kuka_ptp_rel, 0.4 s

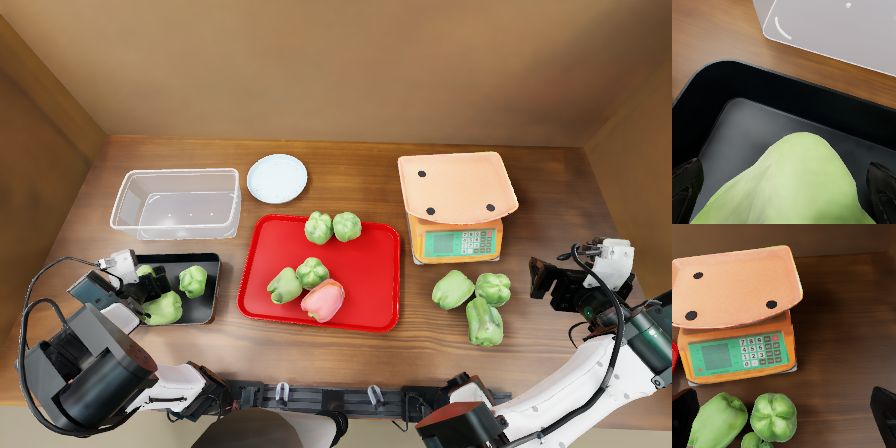R joints -62 61 61 -52 -45 -41, 228 -417 277, 83 -3 -56, -6 -100 -3, 95. L joints 54 89 28 15 20 22, 263 486 51, 68 29 -67, 40 -92 0, 93. Camera -4 -12 845, 48 2 -88, 3 -100 0

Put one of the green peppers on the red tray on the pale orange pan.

R: PTP_REL {A1 21.29, A2 -6.36, A3 0.83, A4 -9.36, A5 8.94, A6 -0.48}
R: GRIP(96.0)
L: PTP_REL {A1 4.39, A2 -12.69, A3 9.15, A4 -20.37, A5 13.44, A6 9.86}
L: GRIP(94.3)
